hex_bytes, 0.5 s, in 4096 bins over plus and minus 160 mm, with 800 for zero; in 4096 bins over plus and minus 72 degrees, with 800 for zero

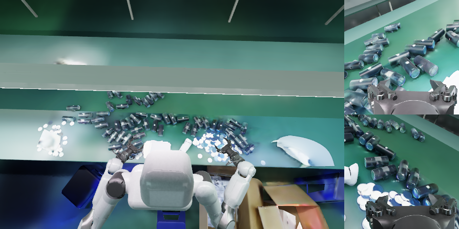R 395 1158 264, -32 60 73, 75 -31 58, 89. L -256 1162 267, 42 52 74, 77 23 -60, 89. Camera 1330, 1 92 40, 100 -1 0

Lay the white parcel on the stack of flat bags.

82479C8A78BB7924B70009D5B37A2B6328BDBEA000
